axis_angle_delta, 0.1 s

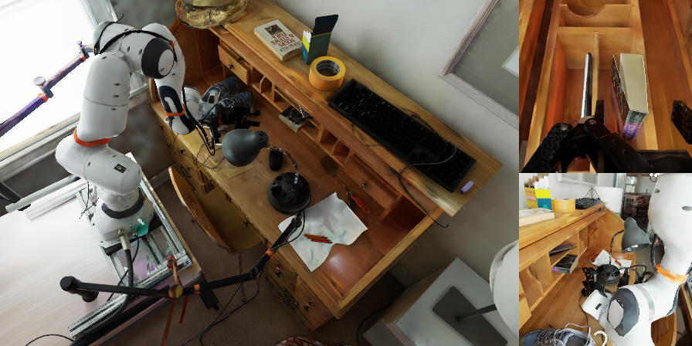R 575 55 364, 76 -65 -1, -1 0 -100, 67. Camera 85 -674 1446, 28 42 -86, 83 -56 0

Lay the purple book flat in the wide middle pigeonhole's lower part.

position: -1.2 0.1 0.6; rotation: 0.51 0.27 -0.82 0.9; gripper: 6.7
